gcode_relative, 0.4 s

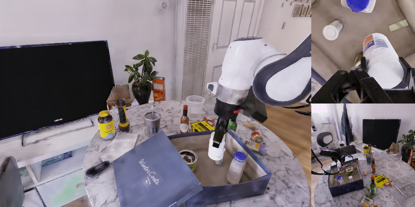R 446 132 201, 7 2 -100, -30 95 0, 50. Camera 265 607 583, 65 -62 -44, -70 -72 -2

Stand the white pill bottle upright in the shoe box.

G91 G1 X-3.1 Y-7.0 Z-44.9 A0.1 B-0.1 C-1.8 S10.5
